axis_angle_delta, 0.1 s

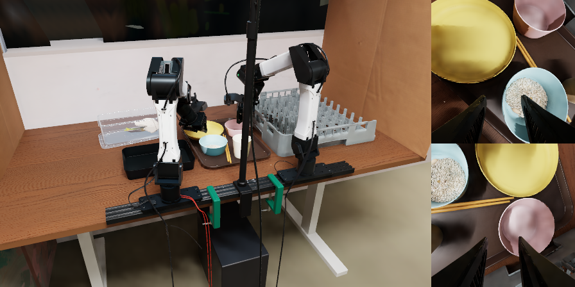R 343 -126 112, 30 26 -92, 91 -37 19, 36. L 335 50 88, 29 -51 -81, -70 -69 18, 42. Camera -823 367 688, 83 -27 -49, -31 -95 0

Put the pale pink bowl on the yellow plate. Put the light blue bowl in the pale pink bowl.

right position: 0.2 0.2 -0.9; rotation: -0.56 0.69 0.46 2.1; gripper: 3.6
left position: -0.6 -0.3 0.5; rotation: -0.87 -0.21 -0.44 1.9; gripper: 4.2
